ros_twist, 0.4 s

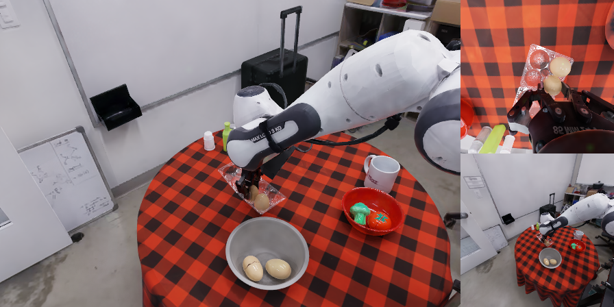R 748 9 44, 0 0 -100, -25 97 0, 47. Camera 288 468 721, 60 -50 -63, -67 -74 -4

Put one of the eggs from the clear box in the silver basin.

twist: {linear: {x: -0.015, y: 0.000, z: 0.123}, angular: {x: 0.00, y: 0.00, z: 0.00}}
gripper: {position: 0.007}
